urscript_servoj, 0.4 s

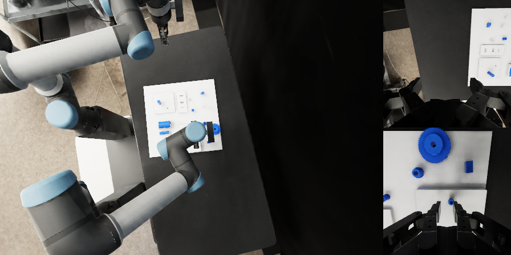R joints -165 -64 104 -130 -90 24, 529 33 61, 0 0 -100, -14 -99 0, 23. L joints -172 -84 92 -98 -90 16, 510 454 301, 0 0 -100, -15 -99 0, 85. Camera 500 -19 1081, 2 9 -100, 97 -25 0
servoj([-2.8747, -1.1100, 1.8194, -2.2774, -1.5664, 0.4106]) # right
rq_move(186) # right
servoj([-3.0064, -1.4610, 1.6084, -1.7138, -1.5691, 0.2880]) # left
rq_move(0) # left

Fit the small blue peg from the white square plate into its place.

servoj([-2.8907, -1.0941, 1.8341, -2.3083, -1.5670, 0.3939]) # right
